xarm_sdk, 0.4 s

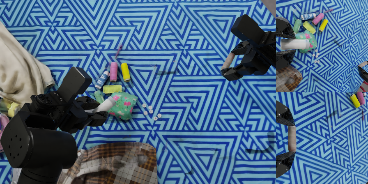R 534 -287 71, 36 28 -89, 70 -72 6, 60. L 480 99 110, 18 -56 -81, -90 -43 10, 27. Camera 160 86 1098, 33 -9 -94, -27 -96 0
right.set_servo_cartesian([534.2, -287.1, 71.3, 176.2, -27.2, 45.9])
right.set_gripper_position(553)
left.set_servo_cartesian([479.8, 99.5, 110.0, 172.8, -35.5, -60.1])
left.set_gripper_position(244)

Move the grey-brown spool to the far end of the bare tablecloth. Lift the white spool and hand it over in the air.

right.set_servo_cartesian([504.6, -319.1, 67.6, 177.0, -23.9, 63.0])
right.set_gripper_position(448)
left.set_servo_cartesian([475.1, 51.2, 112.6, 175.4, -35.2, -76.5])
left.set_gripper_position(142)
